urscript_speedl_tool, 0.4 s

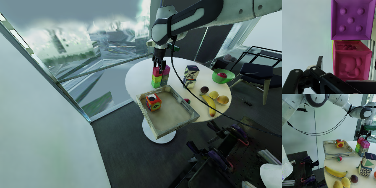R 120 368 598, 0 100 0, 33 0 -94, 87. Camera 516, -1 72 69, 100 1 0

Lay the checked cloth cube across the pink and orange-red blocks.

speedl(in_tool([0.058, 0.020, -0.125, -0.01, -0.03, 0.07]), a=5)
rq_move(1)
